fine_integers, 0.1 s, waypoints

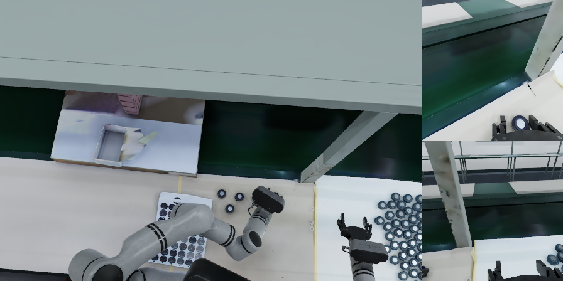R 421 -329 118, 79 21 -58, 26 -97 1, 64. L 409 -79 21, 64 -11 -76, -16 -99 1, 45. Camera 112 18 1459, 26 12 -96, 41 -91 0
42055,-32897,11767,-26770,-3616,-13748,6420,40926,-7931,2103,28850,-2269,10582,4507

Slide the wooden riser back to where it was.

42055,-32897,11767,-26770,-3616,-13748,6420,40989,-7907,2346,28892,-2213,10467,4612
